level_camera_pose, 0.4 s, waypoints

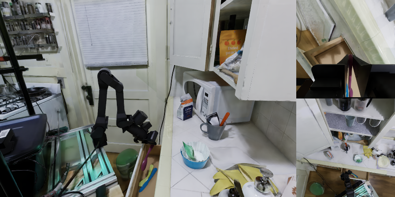R 12 551 687, 69 72 9, 59 -49 -64, 5. Camera 510, -2 36 93, 100 4 0
R503638422569572509559451436005

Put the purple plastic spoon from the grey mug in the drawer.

R504643421571568519556463425000
